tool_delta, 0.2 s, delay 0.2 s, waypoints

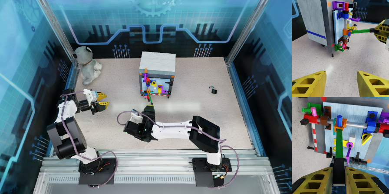R 21 823 424, 23 19 96, -7 -98 21, 13. L -225 794 457, 88 21 42, 43 0 -90, 39. Camera 984, -1 86 51, 100 1 0

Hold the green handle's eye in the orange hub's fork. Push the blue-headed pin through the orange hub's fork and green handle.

R495503503503508500487 L500500500500500500501
